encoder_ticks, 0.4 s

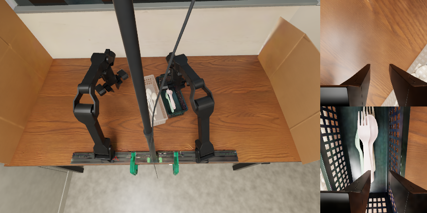R joints 19 119 104 -75 0 8, 377 -119 113, 0 -1 -100, 20 -98 1, 24. L joints -3 107 96 -78 0 -46, 354 232 154, 2 0 -100, 68 -73 1, 25. Camera -171 -39 915, 48 1 -88, 1 -100 -1
2267,3404,3233,1196,2050,2137,24,2013,3269,3145,1161,2049,1523,25

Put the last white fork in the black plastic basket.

2014,3316,3193,1145,2051,2134,25,2013,3269,3145,1161,2049,1523,25
